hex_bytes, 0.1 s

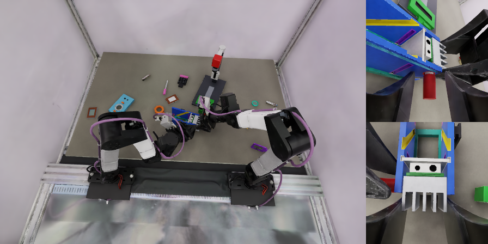R 93 819 453, -82 54 21, 29 6 96, 50. L 46 802 420, 46 18 87, 64 -75 -19, 46. Camera 869, 1 87 49, 100 -2 0

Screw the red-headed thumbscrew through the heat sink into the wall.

80080080080080080099E7F98037FE800800800791
